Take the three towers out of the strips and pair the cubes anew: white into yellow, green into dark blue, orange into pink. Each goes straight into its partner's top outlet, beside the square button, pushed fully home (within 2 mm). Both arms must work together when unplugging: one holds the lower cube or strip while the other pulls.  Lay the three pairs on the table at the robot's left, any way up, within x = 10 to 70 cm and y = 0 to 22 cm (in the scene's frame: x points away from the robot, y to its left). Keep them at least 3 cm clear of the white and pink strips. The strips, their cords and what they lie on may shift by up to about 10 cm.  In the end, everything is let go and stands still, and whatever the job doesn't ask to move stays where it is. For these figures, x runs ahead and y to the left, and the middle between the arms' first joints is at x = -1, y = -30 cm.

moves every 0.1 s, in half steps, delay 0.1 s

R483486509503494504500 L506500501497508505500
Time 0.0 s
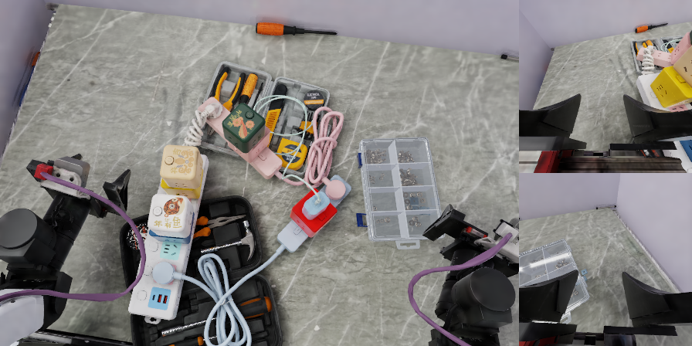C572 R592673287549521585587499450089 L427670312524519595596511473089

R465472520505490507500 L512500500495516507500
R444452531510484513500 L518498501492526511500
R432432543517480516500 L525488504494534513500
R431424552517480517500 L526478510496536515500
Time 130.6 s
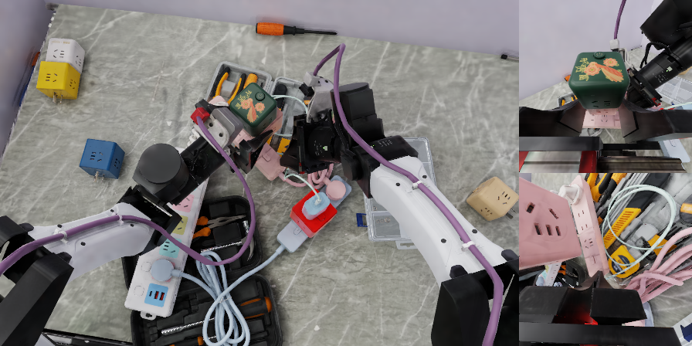C572 R507679317438570536578550538000 L497656327571500570570504429060

R506582465477498485500
R506582465477498485500 L500492502
R506582465477498485500 L501488504
R506582465477498485500 L501486504
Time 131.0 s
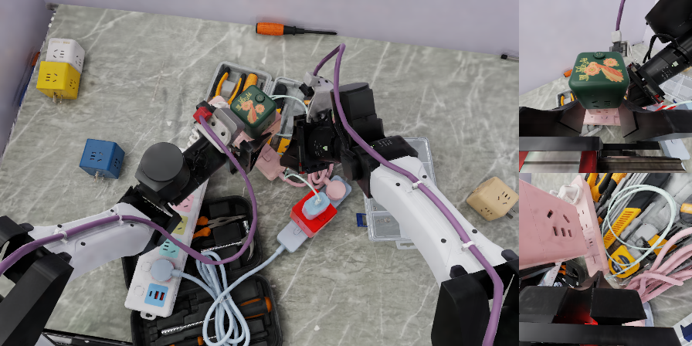C572 R507679317438570536578550538000 L497658327571504571570504429060

R506580465477498485500 L500484502
R506582465477498485500 L502484502
R500560474484498490500 L500464498503504495490
R495538483489498494500 L495442495505508495490
R489512492496496499500 L488434486505514493490
R484484503503496504500 L483432481507520491490
R483480505505496503500 L483450483505518491490
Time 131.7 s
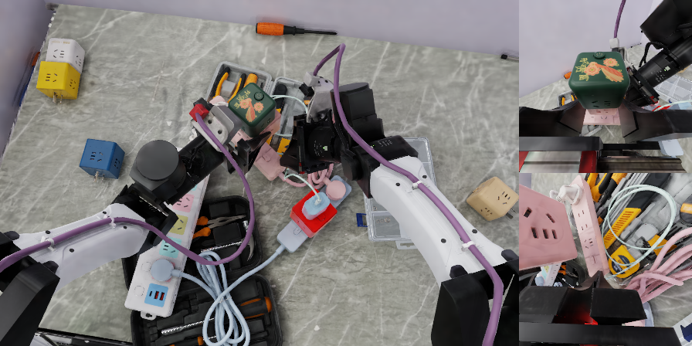C572 R507679317437569536578550538000 L496653326573502569569503427060

R497456496 L480474475501522494490
R512432488505496503500 L478488463497528496490
R516428487505496503500 L480496463497526496490
R519404483507494505500 L477490459497526496490
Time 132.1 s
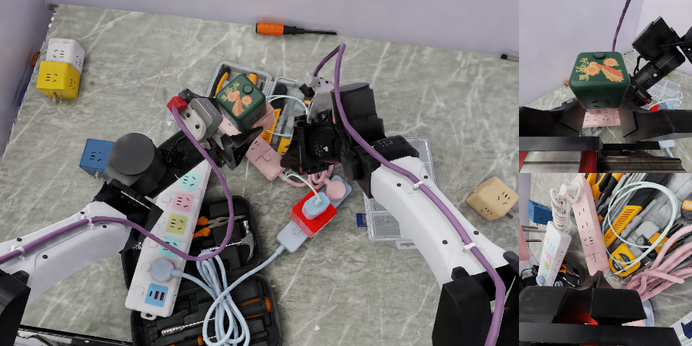C572 R508678315438570534578551537000 L493646324578497563563502422060

R526388484511492506500 L479488457499528494490
R524390488513492508500 L483490458497526496490
R513378492520484511500 L477486457499528494490
R497370494525478514500 L474482454499530494490
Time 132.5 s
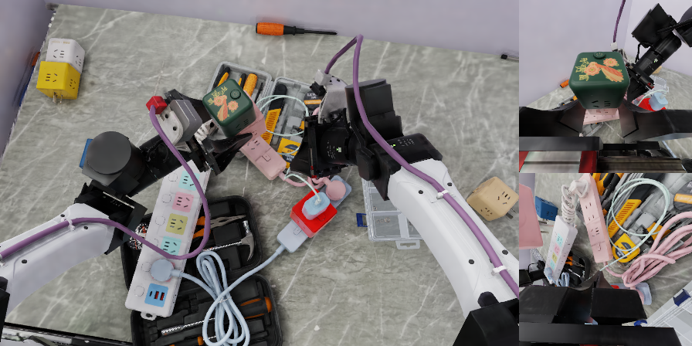C572 R511671312438572533578550537000 L490644321583496556556500417060

R483376497527472516500 L469480444499534494490
R478382500529472518500 L466476439499536494490
R471380497533468519500 L469474434499536494490
R467374495536464521500 L473476433497536494490
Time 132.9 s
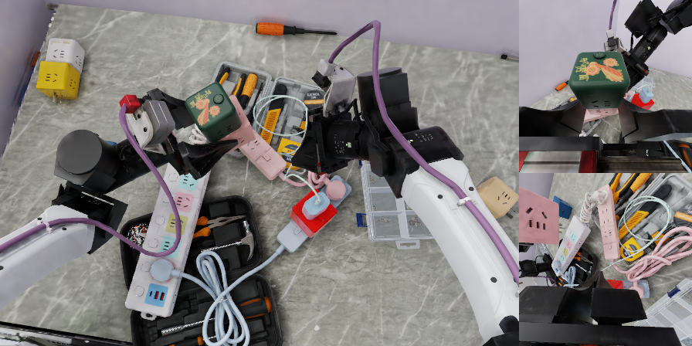C572 R511660310433567531572551547000 L485639316589492544545499410060

R465374494536464521500 L475480431497536496490
R465376494536464521500 L473484431496536499490
R466380487536464521500 L470482426496536501490
R465386483535464519500 L467478420496536503490
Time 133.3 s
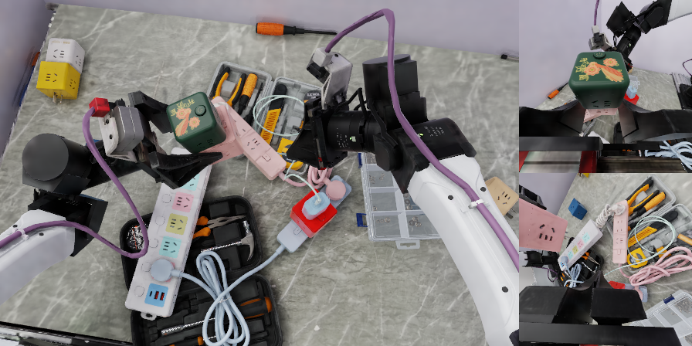C572 R508651310425560529563550560000 L481632308595488530530500405060

R465384481536462521500 L468478418496536503490
R464378479538460522500 L471482420495534505490
R464382477538462522500 L481500442491526506490
R466392475536464521500 L490520465487516506490
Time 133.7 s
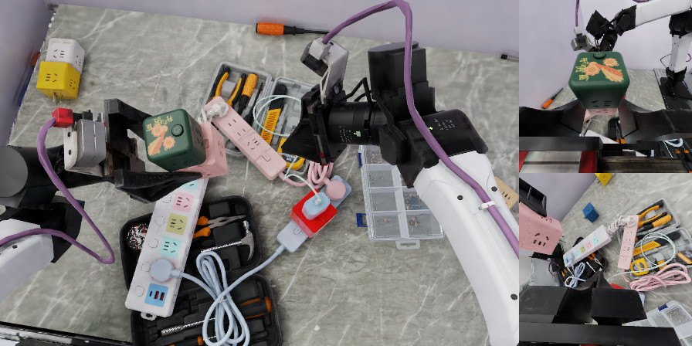C572 R505642310419553524551546572000 L476624298598486514515505401060

R467396471536462521500 L495530483483508505490
R464392467538458520500 L495534495482502503490
R465390469538460522500 L496534499482500503490
R465400469536462521500 L494532501484498503490
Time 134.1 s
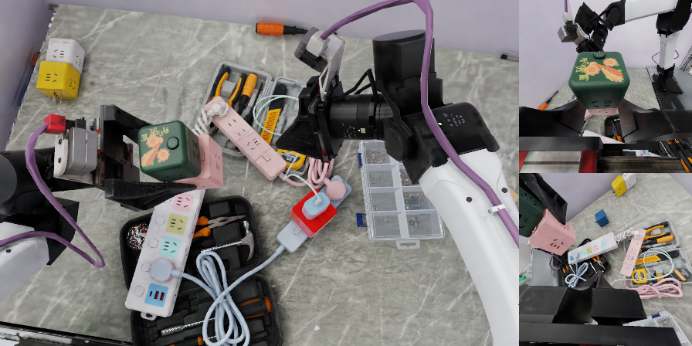C572 R503634308413545519539540583000 L476623295599487508509506401060

R466414467532462521500 L496530503484498503490
R468418465532460521500 L497522507488498502490
R468420467532460521540 L499516506490498502490
R469426469532462521540 L499512506492500501490
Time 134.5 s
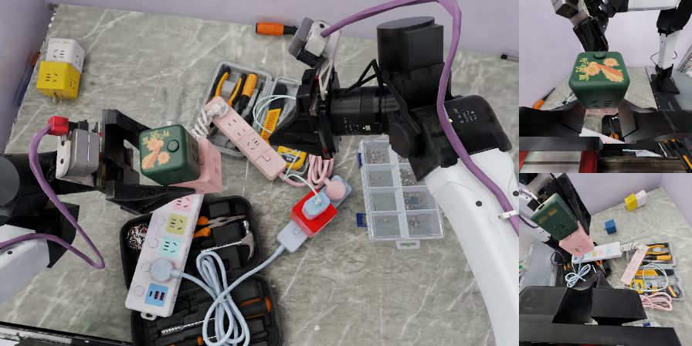C572 R500626306409539513527532591000 L475625294599488509509502400060

R469438471528462522540 L501510506494500501490
R469446471526462520540 L501508504
R469450473526462522540
R469448471528462522529
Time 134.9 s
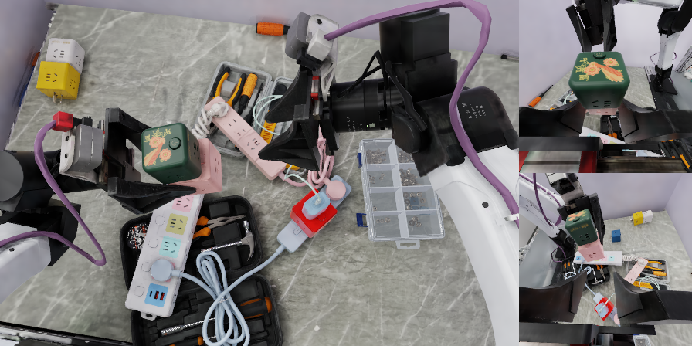C572 R497618303405531504511521597066 L475627295599489510510498400060

R464450467526464522507 L500496500
R460450468526466522500
R467460471519472519500
R468468477515478516500
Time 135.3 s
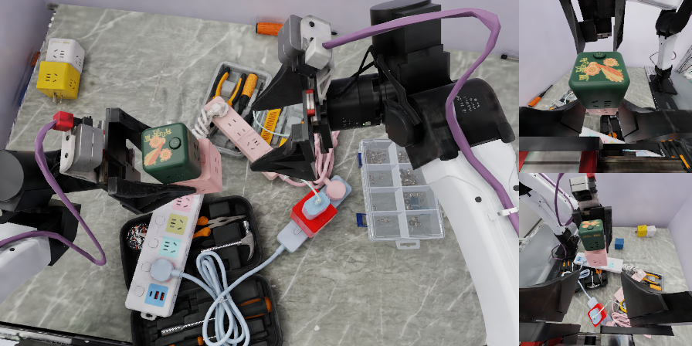C572 R493614301403525495498511599083 L475627295599490510510498400060

R469472483512482512500
R469474487510486511500
R468476489510486511500
R468476489510488511500
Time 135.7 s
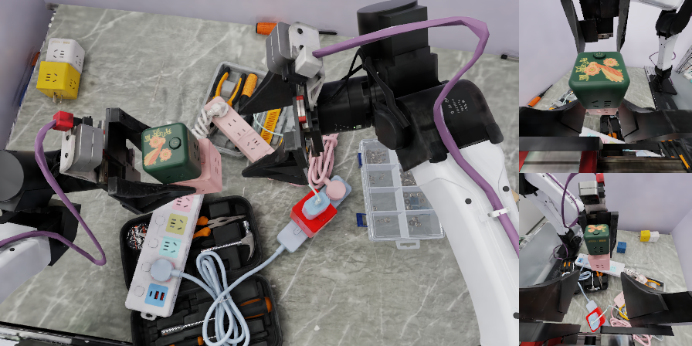C572 R490614299403523491493509599083 L475627295599490510510498400060

R470476491510490511500
R472478492508490511500
R480482491504492510500
R486484490501492508500
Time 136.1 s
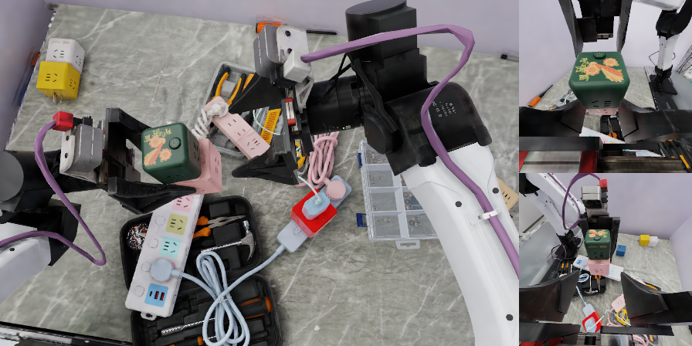C572 R487613299403522490491505599083 L475627295599489510510498400060

R490484489501492508500
R490482489501492508500
R490482489501492508500
R492484489501492506500
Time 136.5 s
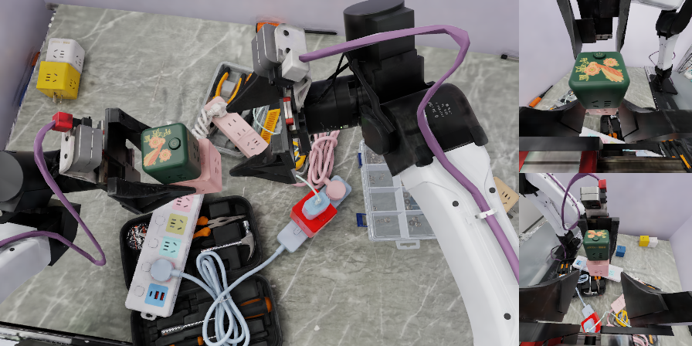C572 R487613299403521490490504599083 L475627295599489509509499400060

R494488489501494504500
R497490492
R498492498
R500494500
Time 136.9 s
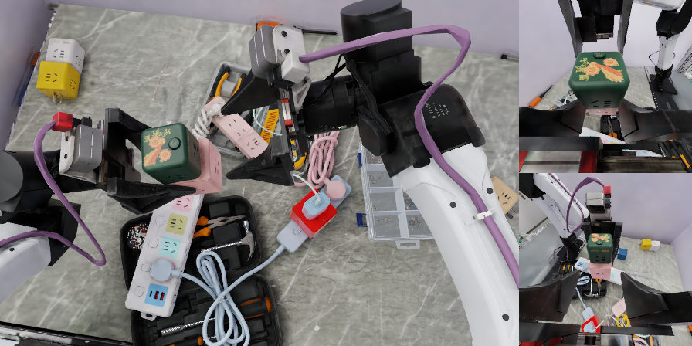C572 R486612298403519487487504599083 L475627295599489509509499400060

R500494502
hold
hold
R500504502
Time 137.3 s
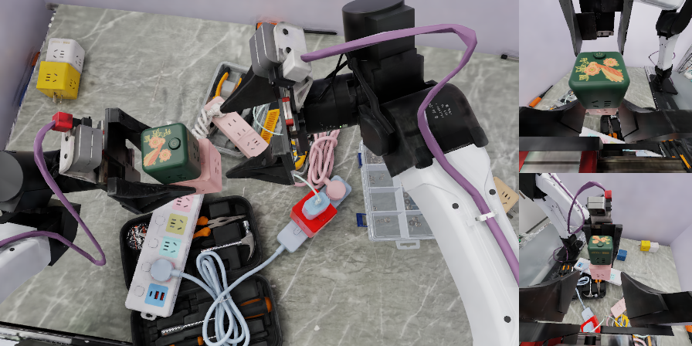C572 R486610297403518487487503599083 L475627295599489509509499400060

R500508502
R500508502
R500506502
R500504502
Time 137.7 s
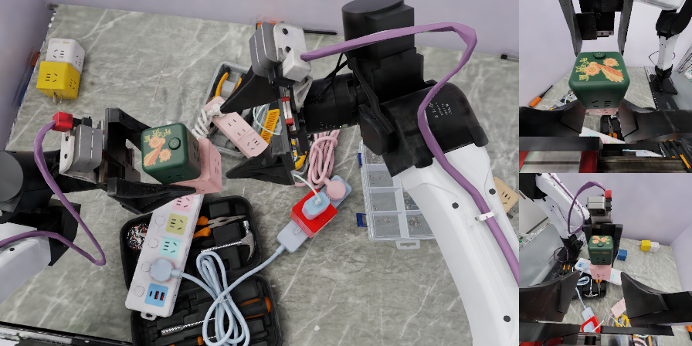C572 R486610297403518487487504599083 L475627295599489509509499400060

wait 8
R479506497502502500500
R458510491504504501500
R439514488504506501500
R431504485507508503500
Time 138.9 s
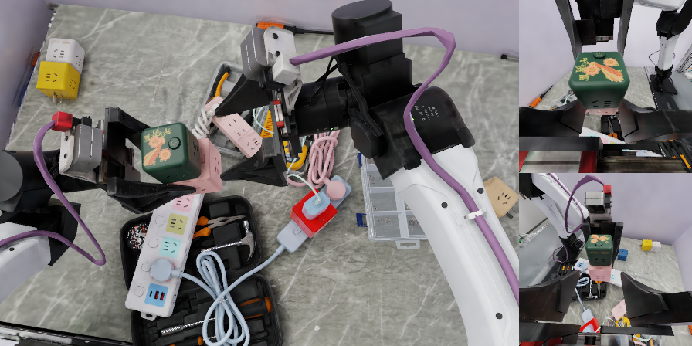C572 R482615297403519486487506599083 L475627295599489509509499400060

R440476490513510506500
R451460496517510507500
R459458499515510508500
R463464498513508508500
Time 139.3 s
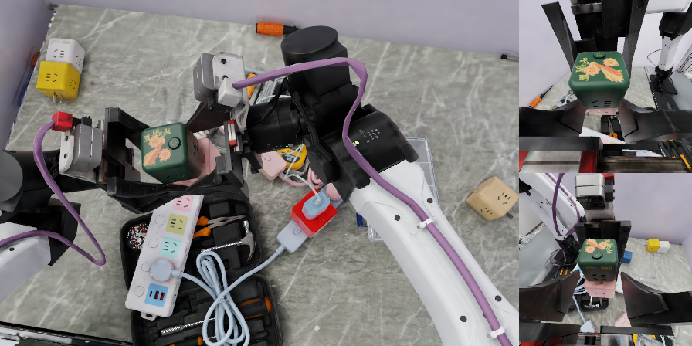C572 R472619295403520486487506599083 L475627295599489509509499400060

R476468500511506506500
R488474500509506505500
R498478502507506503461
R503480504505506503461
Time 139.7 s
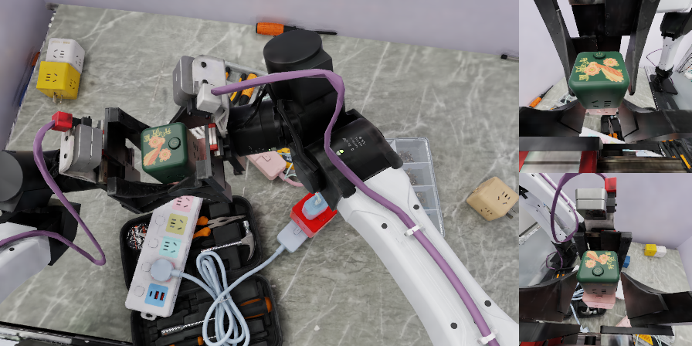C572 R467618294403519488488503599078 L475627295599489509509499400060

R504480501505504503471
R504478501505504503487
R504480499505504503487
R504480499505504503487
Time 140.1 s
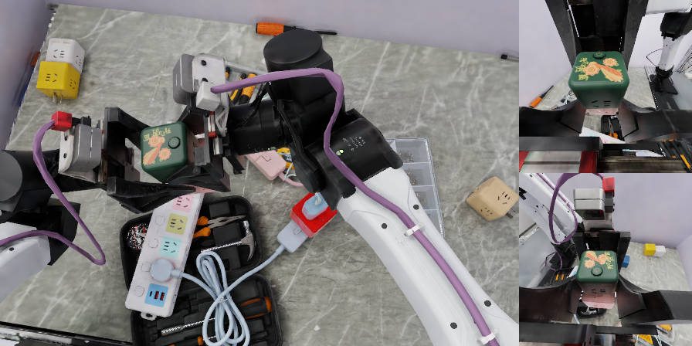C572 R467618294403519489489503599058 L475627295599489509509499400060

R504468497509502507490 L501510496496500501490
R505454493513500508490 L501516496492502501490
R504440489518496511490 L503528491486504502490
R506428485523494515490 L502538489481504505490
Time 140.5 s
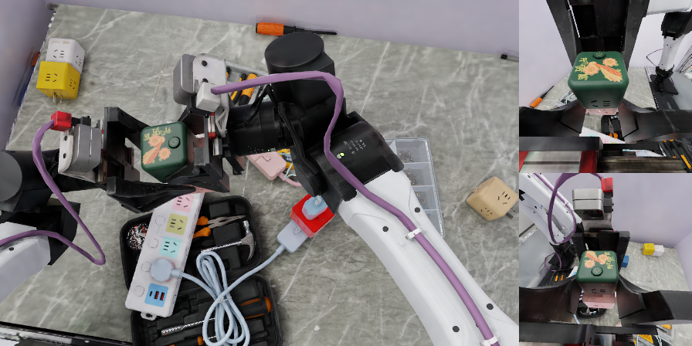C572 R467617294402519490491503600058 L475627295599489509510500400060

R506430485520494513490 L502540489481504505490
R505420483525492516490 L502548488477506506490
R505410479527492518490 L504554485473506506490
R505404479530490520490 L504560485471508507490
R504402477530490520490 L504562485469508509490
R506396477531490519490 L503564483469508509490
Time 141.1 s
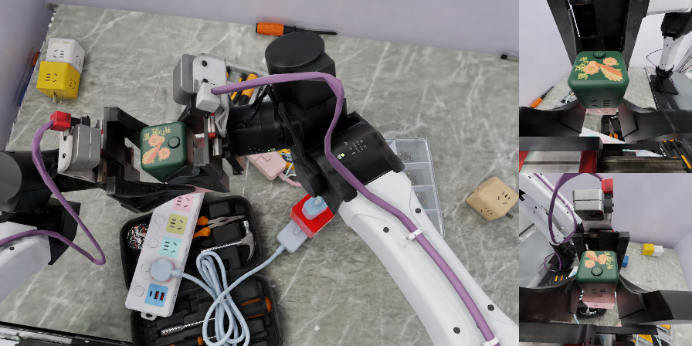C572 R467617295402519491491503600058 L475626295599489509509500400060

R506390473534490521490 L503564481467508509490
R506384473534488523490 L503568481465508510490
R505378471536488524490 L505570479463508510490
R507376470536488524490 L505572479463510510490
R507376470536488524490 L505572479463510510490
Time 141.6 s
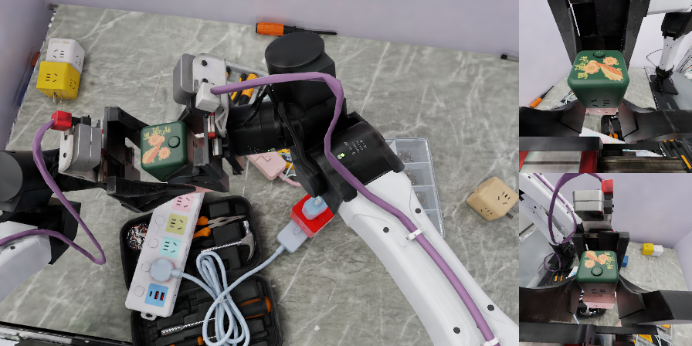C572 R467617295402519491491503600058 L475627295599489509509499400060

R507376470536488524490 L503570479465508510490
R507376470536488524490 L503570481465508510490
R505376471538488524490 L503570481465508510490
R505376471536488524490 L503570479465508510490
R505386471534488523490 L503566479469508509490
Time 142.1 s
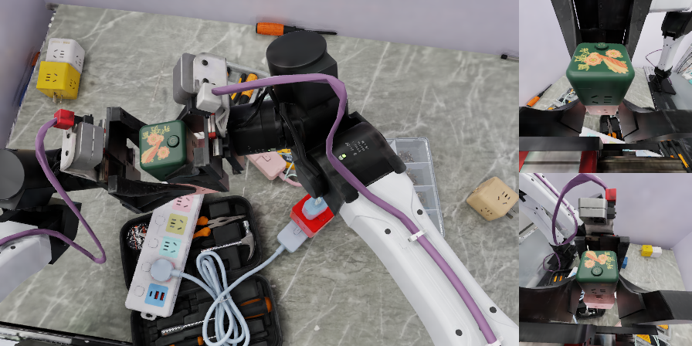C572 R467612294402516491490497599058 L475629295599491509508495401060

R503440483518492511490 L503548479479506506490
R495522507 L501532484488506504490
R485586533477502485490 L503516491494504501490
R483606543473506482490 L501504496
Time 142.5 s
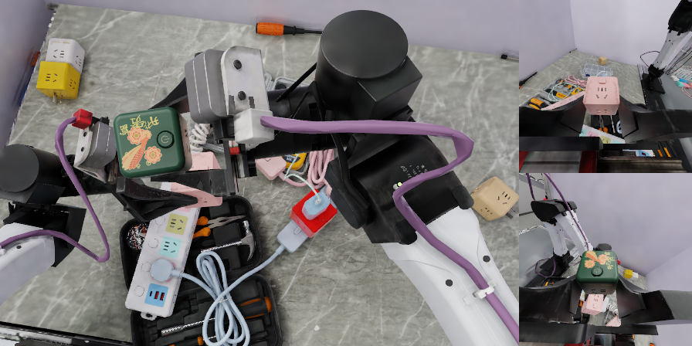C572 R470588286401504486485472595058 L475636293600495507506483402060

R486594537475506484490 L502500498
R494564523482506489490 L500496498
R500528510491506493490 L500494500
L500494500
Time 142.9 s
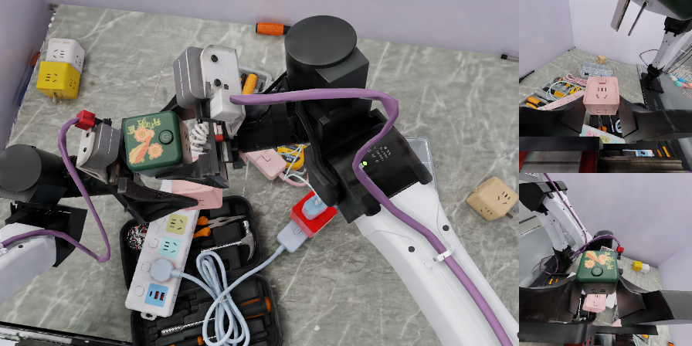C572 R468601291401510486485486598058 L475637293600495507506482402060

R502488500 L500496500
R502486498
R501486496
R501486496
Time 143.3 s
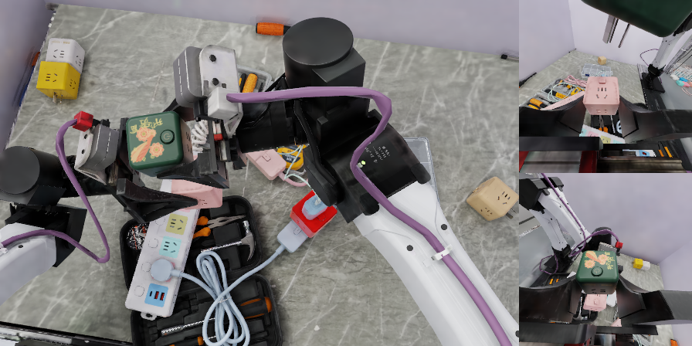C572 R468603292401511488487487598058 L475636293600494507506484401060

R501486496
R501486496
R501486496
R501486496
R501486496
R501486496
R501488496
R501488496
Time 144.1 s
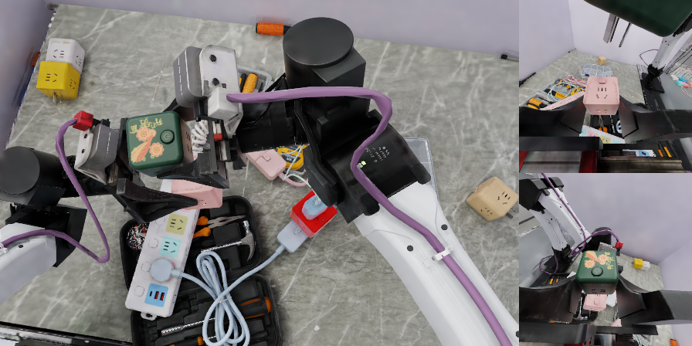C572 R468602291401511488487487598058 L475636293600494507506483402060

R502490498
R500494498
hold
hold
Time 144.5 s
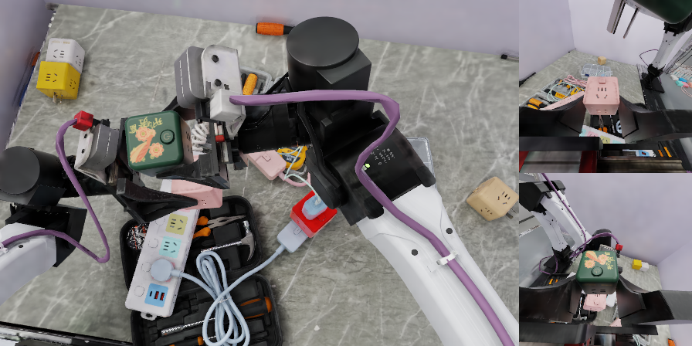C572 R468601291401510488487485598058 L475636293600494507506483402060

hold
R519494505498502500490 L478500504498498500490
R540486510496502499490 L457500507496496501490
R552488520486510498490 L449494522490488502490
R559492527475518496490 L448488539485482505490
R544500523469520497490 L467482544483482505490
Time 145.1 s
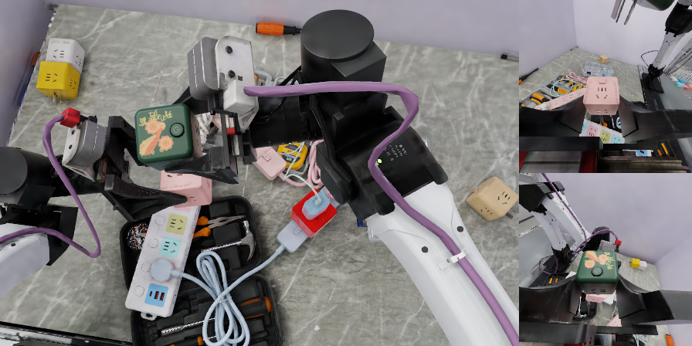C572 R470600293401510489488485598058 L471637294599495509508481402060

R527510518465518496490 L479472546483482505490
R516526522459522495490 L479464558485476507490
R513540532454526493490 L475466569481468509490
R517546542448532492490 L469472570480466511490
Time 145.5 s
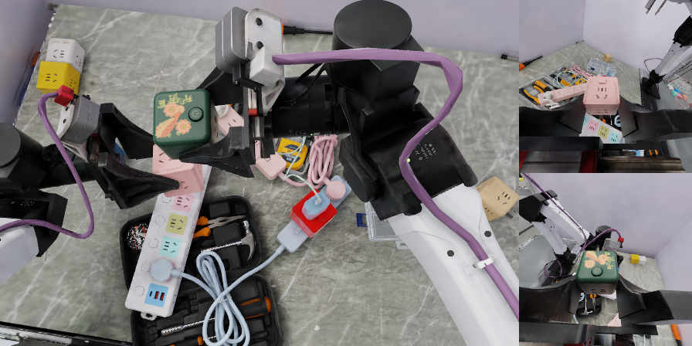C572 R476596295400509497497496600058 L467637300598500519518467407060

R520548547446536493490 L468478566480466513490
R520544545448536494490 L468484554482470513490
R517548544451534496490 L469488546486474514490
R516546538453530498490 L461492549484472517490
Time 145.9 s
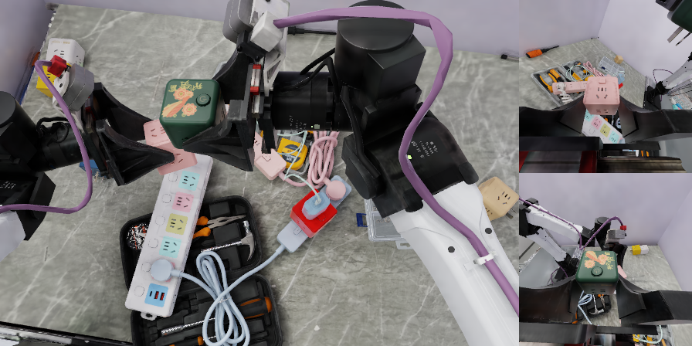C572 R477599299401512508510515598058 L463637309594509533533456417060

R516542536457530499490 L454492554481470521490
R519540540455532499490 L448496553481470521490
R519540543451536500490 L449504547480472524490
R521540543450536502490 L451516534479476522490
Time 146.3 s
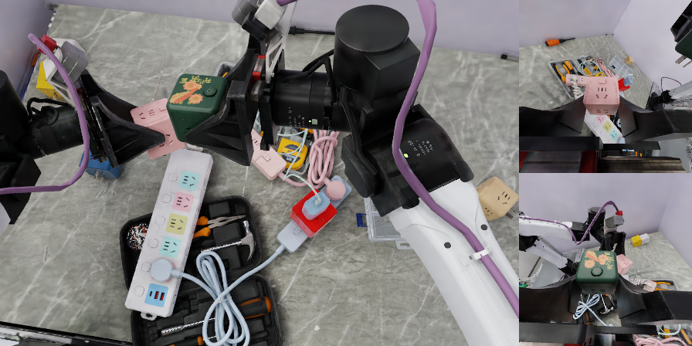C572 R478602303403515518522532592058 L458637316587521544548451428060

R522546545448538502490 L456516527481480521490
R519548542452534502490 L448514529481478523490
R516546538458532503490 L440514532480476526490
R516546536458530503490 L432516531478476528490
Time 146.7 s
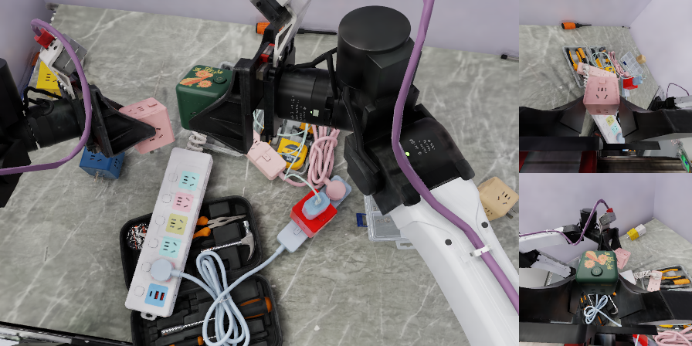C572 R480604307406518529534548581058 L452643320579537549561447441060

R518550536456530503490 L427520526477476530490
R519550540452534506490 L434518517480482528490
R521556543448538506490 L443514511484486525490
R521562543446538505490 L442512507484488525490
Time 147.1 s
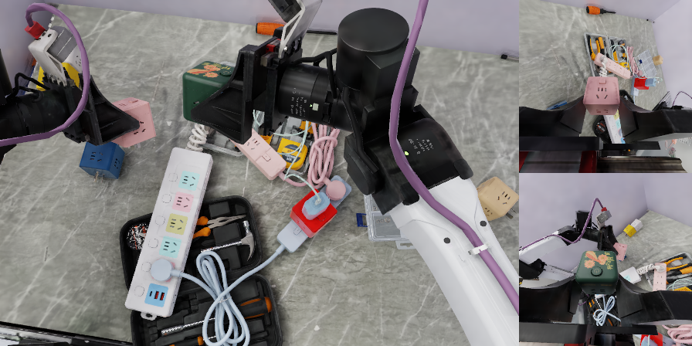C572 R481606310409521537541560568058 L442648324567553552574449457060

R521562541448538504490 L438512508484488525490
R518560538454534505490 L424516508480484530490
R518562536456532503490 L412524504475484532490
R515560530466524502490 L431514501482488525490
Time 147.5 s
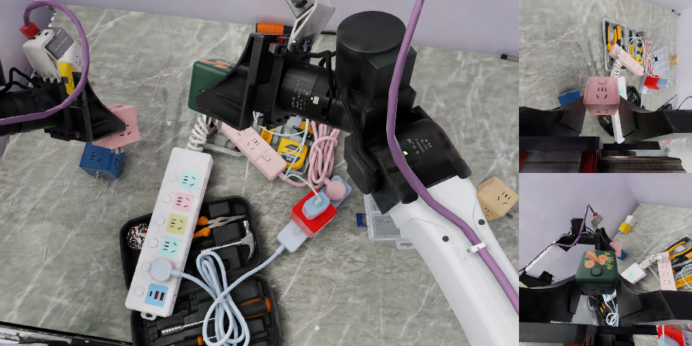C572 R483609313414525545547572550058 L434653324555567549583454469060

R515560532464526502490 L437512496484492525490
R516566534458530505490 L440510492484492525490
R518576538450536506490 L441506495485494523490
R521584539444540507490 L439504500485494523490
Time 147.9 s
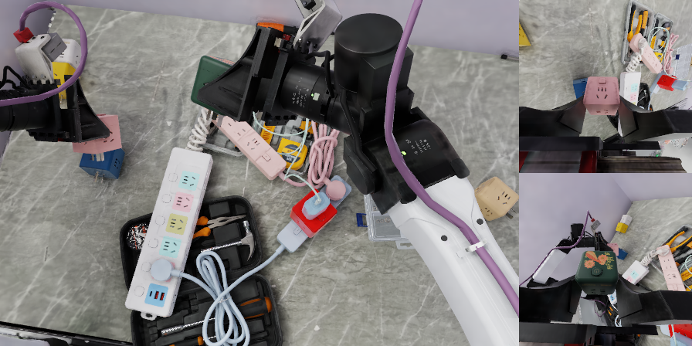C572 R484610315418528551550579536058 L425659323544579543590461480060

R519588540446538507490 L428510493482492525490
R518586538450536504490 L421514487476492528490
R516588536456532503490 L410518480473492531490
R516590534458530503490 L403520475471492533490
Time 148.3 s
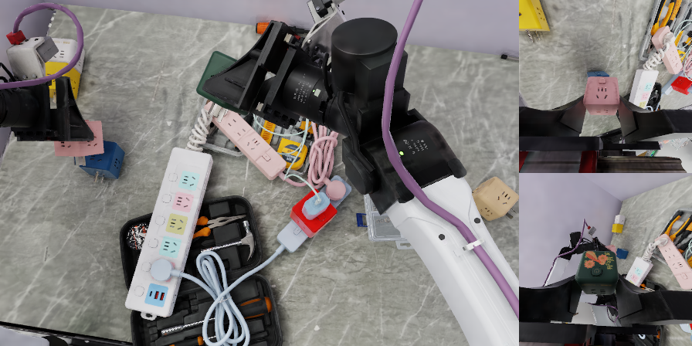C572 R485613317425533556549586515058 L415663322532588535595470489060

R513584528464526502490 L421514476476494528490
R513588528460528502490 L421512472474496529490
R513592530456532503490 L418510469472498529490
R511590529460530502490 L425504476476498524490
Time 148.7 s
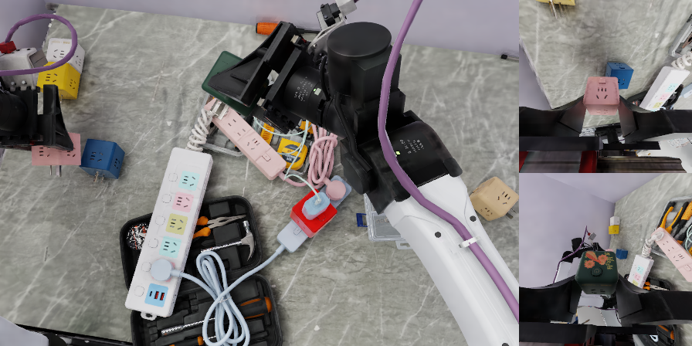C572 R486616319430538560547588500058 L404669319518596523598483497060

R510596527458530501490 L418510469474496527490
R510598525458530501490 L415514463470496527490
R509594521462528500490 L426510466474498525490
R507590521464526500490 L437522474479500520490
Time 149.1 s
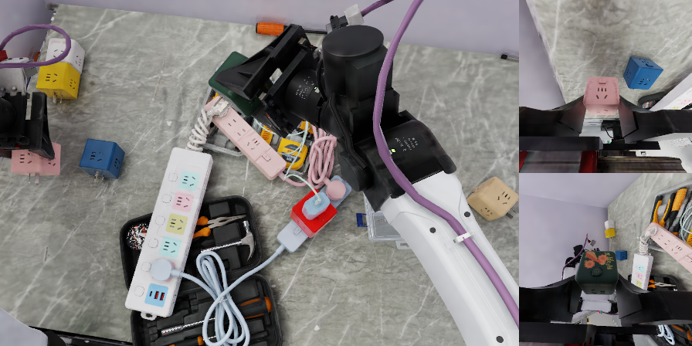C572 R488620322436544563544588483058 L393673316505599511600494501060

R507586517466524502490 L452530477484500515490
R505582515469520499490 L465528481488502512490
R502590514467522499490 L475534486491502508490
R502594512465524500490 L482538489493502505490
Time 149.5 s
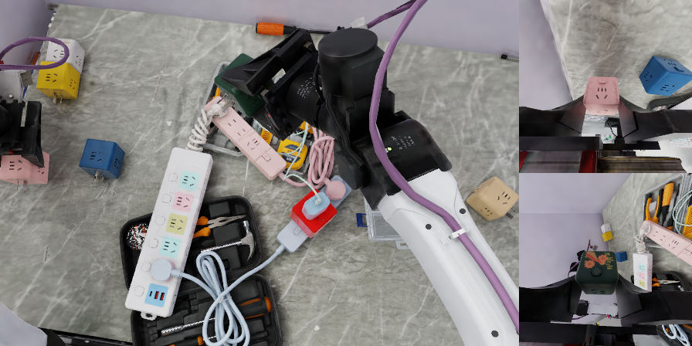C572 R490623323441548565540587471058 L387678314498600504600502503060

R500598512465524500490 L486536490
R499592508469518499490 L489524494
R497590507475514498490 L489514496
R494586503477510496490 L489508496
